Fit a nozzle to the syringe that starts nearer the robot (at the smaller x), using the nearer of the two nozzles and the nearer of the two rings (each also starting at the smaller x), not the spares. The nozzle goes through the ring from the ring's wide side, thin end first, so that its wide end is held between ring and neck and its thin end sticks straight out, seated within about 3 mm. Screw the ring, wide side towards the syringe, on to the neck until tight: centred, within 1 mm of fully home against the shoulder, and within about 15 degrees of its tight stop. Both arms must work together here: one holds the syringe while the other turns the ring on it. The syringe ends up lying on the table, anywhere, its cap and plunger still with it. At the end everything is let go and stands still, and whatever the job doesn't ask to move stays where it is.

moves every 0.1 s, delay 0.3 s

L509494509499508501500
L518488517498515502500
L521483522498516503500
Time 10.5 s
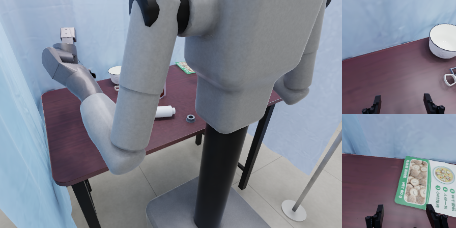C535 R534591517451557565579499561070e609583414 L408590444479557579597501525071e472581334

L523483523498514503500
L523484522498512502500
L523484522498512502500
L524483522498512503500
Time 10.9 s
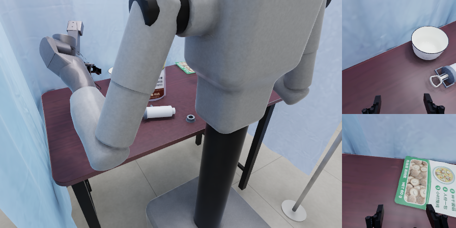C535 R534591517451557565579499561070e609583414 L416585450492559580600504507071e463577335

L525483522499512503500
L526483521499512502500
L527484520498512502500
L527483520498513502500
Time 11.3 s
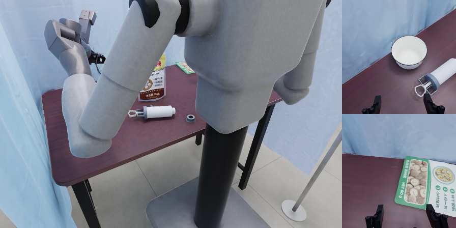C535 R534591517451557565579499561070e609583414 L426579459504561579599507489071e453573340

L528483519498513503500
L528483517498512503500
L528484516498512503500
L528485514498512503500
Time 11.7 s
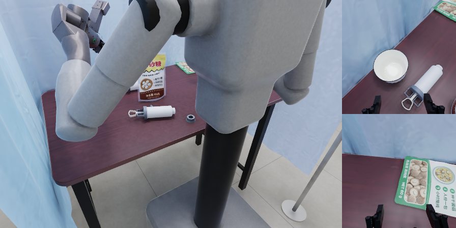C535 R534591517451557565579499561070e609583414 L437573466516563576595509472071e445568347

L530486512498513503500e480477517
L528487510498512503500e481476515
L527488507498511504500
L532488505498513503500
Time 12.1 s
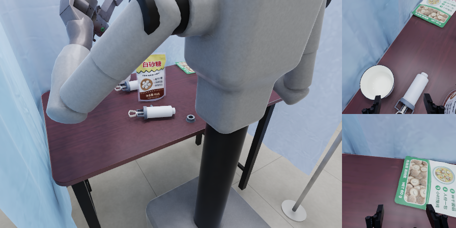C535 R534591517451557565579499561070e609583414 L450566472528566570588511454071e439562356

L530489504498512502500
L530491501498512502500e487476513
L533492498498513503500e486474511
L527494496498511504500
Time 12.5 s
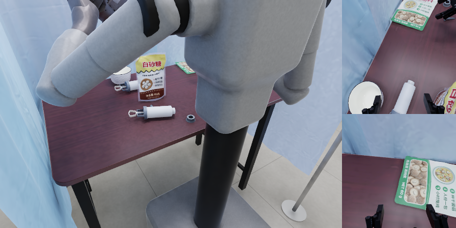C535 R534591517451557565579499561070e609583414 L462562474537569562579512439071e433554362

L530494492498511503500
L533495488498512503500
L530496488498511503500e492480507
L519498493499507502500e492480502
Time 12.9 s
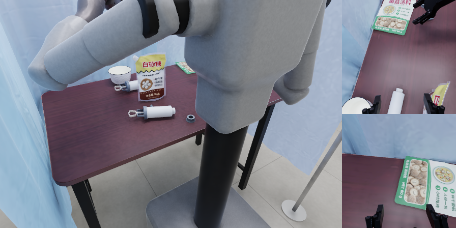C535 R534591517451557565579499561070e609583414 L473559474544572554568513428071e429547367

L511500492499505502500
L512501489499506501500
L513501489499506501500
L510501491499504501500e494484498
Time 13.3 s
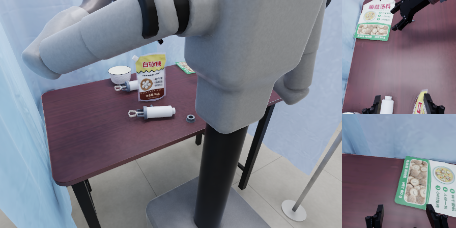C535 R534591517451557565579499561070e609583414 L485558469549575545556512418071e427540369

L509500493499504501500e493481498
L503501495499503502500
L504500496
L505501496500502501500
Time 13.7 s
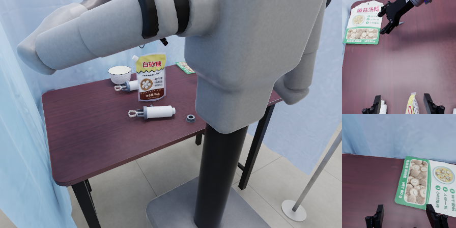C535 R534591517451557565579499561070e609583414 L490558465552575540551511414071e426538369

L506501495500502501500e496488499
L506501495499502501500e495485498
L501500497
hold
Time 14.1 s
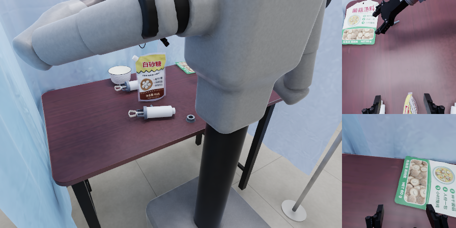C535 R534591517451557565579499561070e609583414 L492558463552577538547511413071e425534369

hold
hold
hold
R498510491496493499500 L501498498495504506500
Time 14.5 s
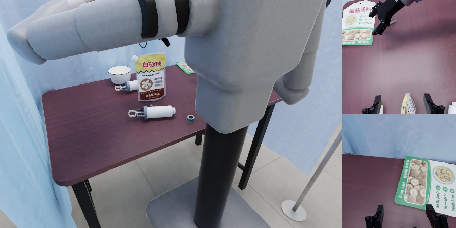C535 R534591517451557565579499561070e610583414 L493558462552577537546511412071e424530370

R495519482492486497500 L502495496491507512500
R496523477492486496500 L501491498491507513500
R492520474494487496500 L498492498492507511500e504454522
R491517476495489497500 L497494499494505509500e504458514
R490513475496490497500 L492495498495505510492
R487511470496489497500 L492495496493507509492
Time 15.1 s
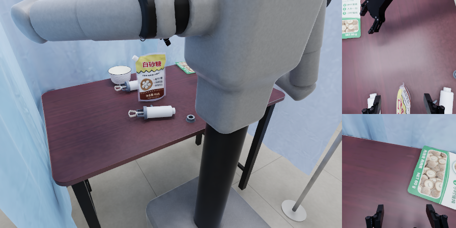C535 R531597509442564550568503574070e616581418 L493557460543587522536505407071e425520378

R484510467495488498500 L491495497493507509494
R484506468496488498500e512493512 L483498496495507509492
R484503468498488498500e511493513 L476500493496508509493
R484501468499488497500 L473501492496508508500
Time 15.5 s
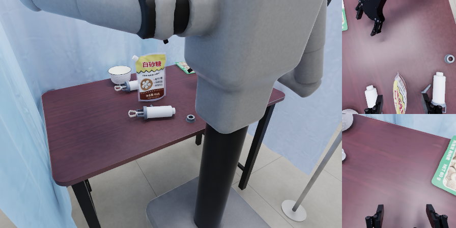C535 R526602498438569537556506583070e621579420 L491555458534594509527500404064e427504382

R489501479498493498500 L482500496498504506500
R489498480499493499500 L480503491501503502493e499484483
R486497473499491499500 L476506482503505499494e491493470
R483497467499489498500 L468508478504505499500
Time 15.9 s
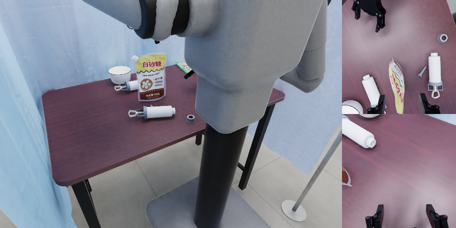C535 R520604485435573524542508590070e625577424 L484555455525597500516496401057e430488381

R489498480500493499500 L481505486502503499500
R489496480500494499500 L494502495
R487496473500492498500e500495518 Le506485498
R483494466500490498500e505486534 Le508481498
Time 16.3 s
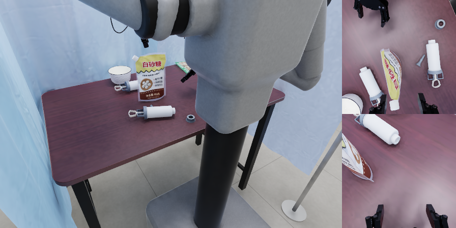C535 R515603475435574515533509594070e624576427 L475557449525597502509500400051e428486372

R492496481501493498500 L496500500
R493496482502493497500
R489495473502492497500
R487494467502490497500 Le509482499
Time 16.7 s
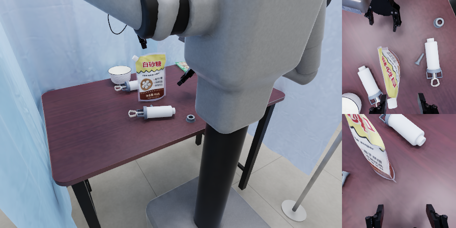C535 R510602464435576507522510597070e624573435 L474558448525597502509500400051e429483370

R492496481501493499500 Le511479499
R493496481502494498500 L496499500
R492497473502493497500
R488494465502490497500
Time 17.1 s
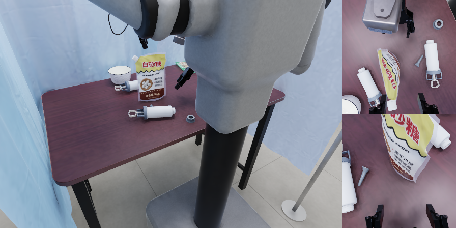C535 R506600453437578501512509599070e623569446 L474558448526596502509500400051e430480370

R491495479502493499500e486488523 Le509485499
R492496479503493499500 Le510484500
R494500472503492496500 L498500500
R491498465502491497500e471494518
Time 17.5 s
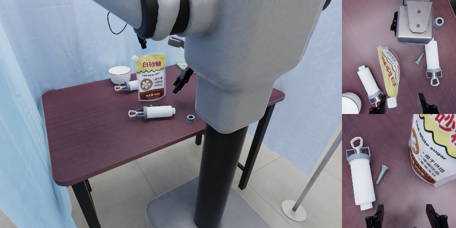C535 R503600443441581496504507600070e618566454 L473558448525597502509500400051e431479370

R493498478503494499500
R494502484502495498500
R495506483501495497500e482495509
R495507486502496498500e483493511 Le505493500
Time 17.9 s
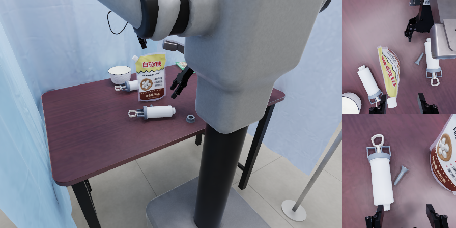C535 R500600432445583493493504600070e609563461 L473558448525597502509500400051e433475370

R496506490502496499500 Le505493500
R497504491502497499500
R497503493501498499500
R498503492500498499500e488487513
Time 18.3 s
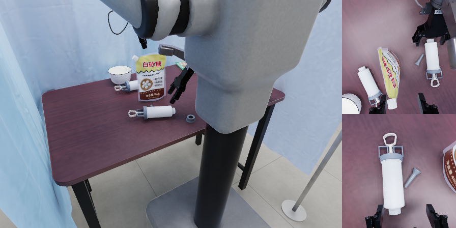C535 R499601426447585492488502599070e603562464 L474558448526596502509500400051e434474370

R498504494501498498500e488483517
R498503499503498498500
R497503496501498499500
R499502495e492487511
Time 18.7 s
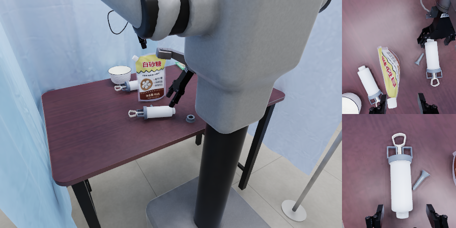C535 R498603422449586491484502599070e599560466 L474558448526597502509500400051e435473370

R499501498e494486511
R499500503
hold
hold
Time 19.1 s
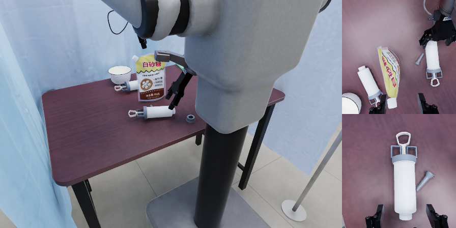C535 R497604420451586490482501598070e596557469 L474558448526597502509500400051e435473370

hold
R495509499500500500486
R490515498500500500486
R491517497500499500491e487492505
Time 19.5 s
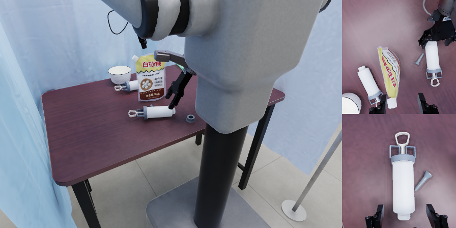C535 R497604421451586491482500598070e595555470 L474558448526597502509500400051e435473370

R495510497e489487509
R497508501
R495508499
R495508499
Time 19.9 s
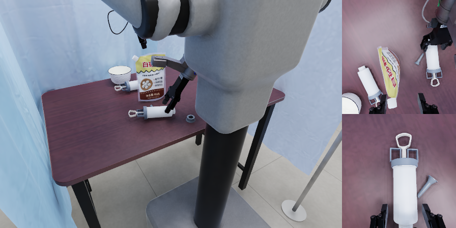C535 R494609420450586490482500598057e592554471 L474558448526597502509500400051e435473370

R496507498e490492505
R497507498e490490506
R498504500
R498504500
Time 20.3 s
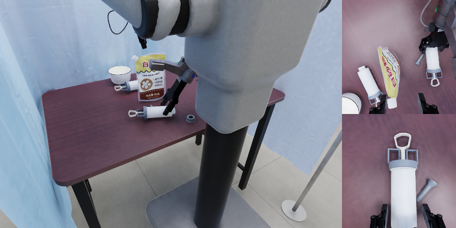C535 R492612420450586491482500598057e590553472 L474558448526597502509500400051e435473370

R497505499
R497505499
R499503498e495496502
R500501498e496496502
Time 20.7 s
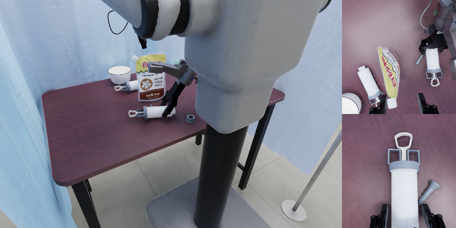C535 R491614420450586491482500598057e587550473 L474558448526597502509500400051e435473370

hold
hold
hold
R500500500500500500473
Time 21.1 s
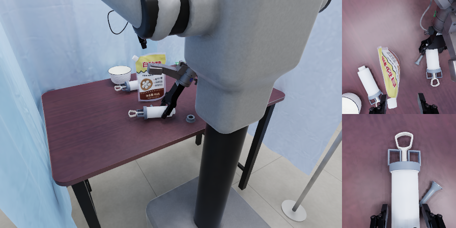C535 R490615420450586491481500598057e586550474 L474558448526597502509500400051e435473370

R500500500500500500473
R500500500500500500483
R500500500500500500488
R500500500500500500488
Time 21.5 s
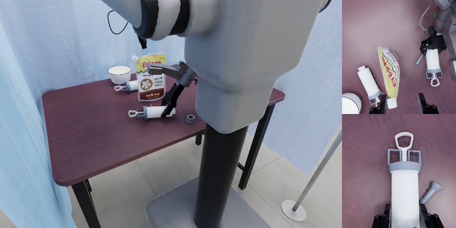C535 R490615420450586491481500598045e586549474 L474558448526597502509500400051e435473370

R500500500500500500488
R505487506503495498490e496483509
R510474511506490496490e495468516
R508470514507490497490
R511474519507489497490
R516477523508487496490
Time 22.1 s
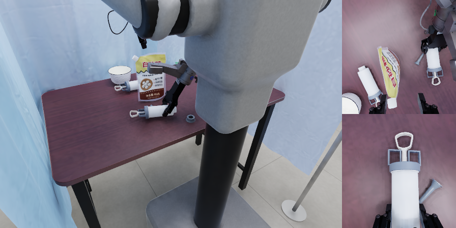C535 R492612420453588490477498597043e585546475 L474558448526597502509500400051e435473370

R511484521507492497490e501456513
R512486520507491497490e500450511
R518485525510485495490
R518484531511484496490
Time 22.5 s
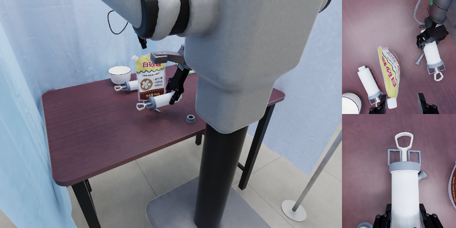C535 R497603427460591491461492592043e586532481 L474558448526597502509500400051e435473370

R517485530511485496490
R517487528511485496490e503442496
R515487527511484496490e502442493
R514488529512484496490
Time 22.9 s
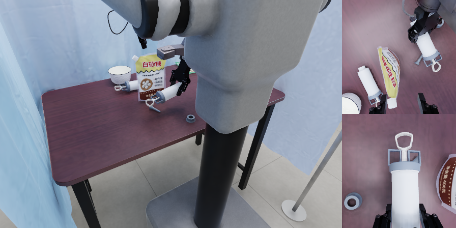C535 R504598436467594495442484580043e587513483 L474558448526597502509500400051e435473370

R512489526512484497490
R512490524511484497490
R511490523511484497490
R509491524511485497490
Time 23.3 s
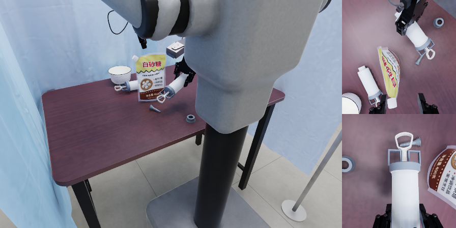C535 R510593446473596502424478561043e589493481 L474558448526597502509500400051e435473370

R509491522511485497490
R507492522512484498490
R506492521512484498490e508489494
R505494518510486498490e509496498 L506508489501505504500
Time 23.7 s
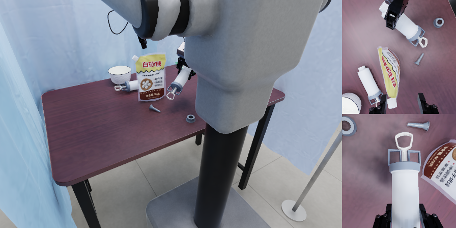C535 R513590455475596510412473538043e590482477 L474558448526597502509500400051e435473370

R503495515508488499490 L512516478502510508500
R503496512507491500490 L514516476501510508500
R503496511507492500490 L512520479501509508500
R502496511507490499490e509504502 L511526480502509508500
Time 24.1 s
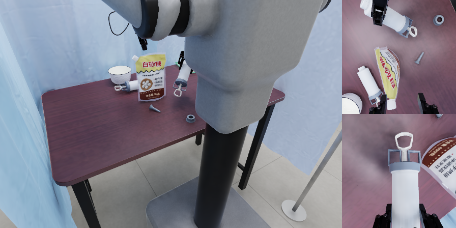C535 R515587463474594520405471513043e592477474 L475560446522598503505502400051e435472369

R501496512508489499490e510507504 L513529477501510508500
R500499505503495500490 L508517485500506505500
R501500505504495500490 L507520488500506505495e496510509
R499498509507491500490 L506528489502508508495e495513515
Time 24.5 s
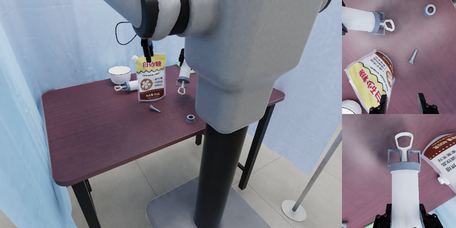C535 R515585468471592527404471496043e594475473 L480568438511599504491505400051e436471369

R499497510508490500490e510507503 L512532484501510507500
R498496511508491500490e512512506 L510533486501510508495
R498498509507491501490 L507536487501510509495
R497498509507491501490 L506533487500510509500e504515529
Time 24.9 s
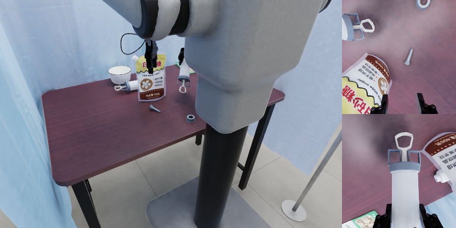C535 R515584471468590530405471485043e595475473 L481576434502600505483505402048e435473372

R497498510508491501490 L506534489500510509495e505520532
R495497512510490501490e508512506 L508536491500510508500
R497499509509492500490e510518508 L506533490500509508500
R496501506507493501490 L502533493500509508495
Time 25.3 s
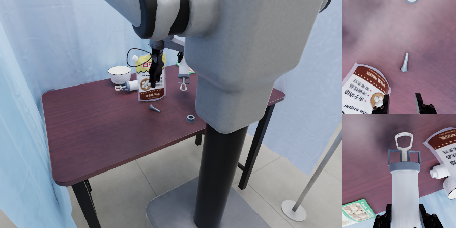C535 R513583476462585537410473467043e598478475 L484591430488599510467505406042e439477384

R494499507508492501490 L500536495501509509495e513527532
R495499508509492501490e504512505 L498536496501508508500e512531530
R497499505506496500490e509518507 L501523493499505504500
R495502505506495501490 L500508496
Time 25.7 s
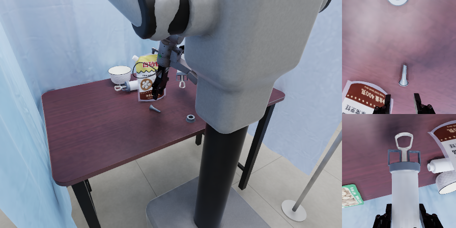C535 R510581481455579543415478452043e600481476 L485604429477596515454503411036e444483397

R488499509512491502490
R489500512515491501490 Le494506498
R491501509513492501490e497518507 Le493508497
R494502506510495501490e506524509
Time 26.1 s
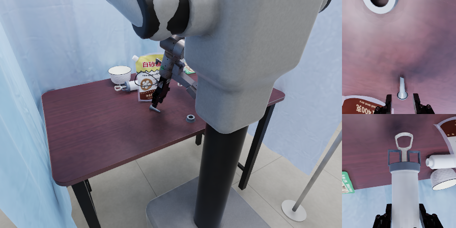C535 R507580484449572548421483441043e601485478 L484611428473595516449500414035e447490404

R496503505507497501490
R494502504508497501490
R495501504508497501490e499517505
R495502502507496500490e505522506
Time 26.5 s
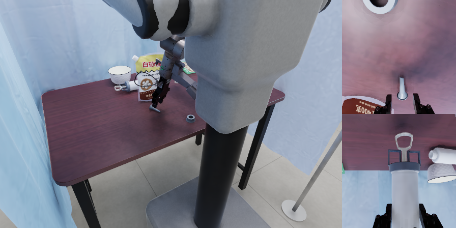C535 R503580487443562554428493431043e599489480 L484611428473595516449500414035e446491403

R499502503503499500490 Le494507497
R498501503508499501490 Le494507497
R495499504515497502490e492521505
R497504500510496500490e500524505
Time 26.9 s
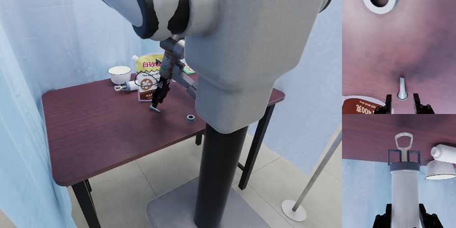C535 R500580489439554557432501427043e598495482 L484611428473595516448500414035e445492403

R502506499
R502501501
hold
hold
